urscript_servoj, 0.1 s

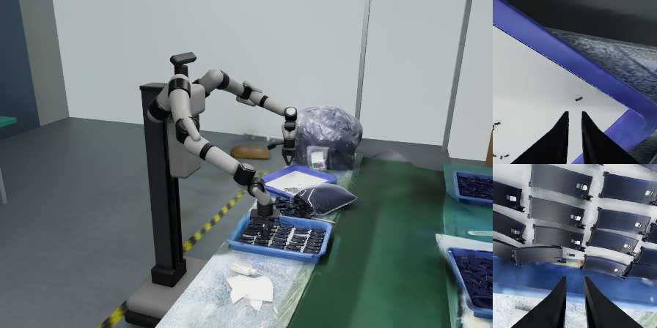R joints -45 43 -40 -51 -32 -21 -66, 508 -413 64, 2 -2 -100, 97 23 2, 15. L joints -36 63 -41 -90 -59 -62 -49, 403 323 76, 0 1 -100, -17 99 0, 11. Camera 906 -1720 836, -32 88 -34, 94 34 0
servoj([-0.7867, 0.7546, -0.6939, -0.8863, -0.5573, -0.3686, -1.1579]) # right
rq_move(211) # right
servoj([-0.6307, 1.0952, -0.7097, -1.5697, -1.0384, -1.0889, -0.8520]) # left
rq_move(225) # left

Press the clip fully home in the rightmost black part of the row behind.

servoj([-0.7597, 0.7032, -0.6764, -0.8465, -0.5101, -0.2013, -1.1716]) # right
rq_move(208) # right
servoj([-0.6368, 1.0839, -0.7078, -1.5569, -1.0330, -1.0993, -0.8588]) # left
rq_move(221) # left
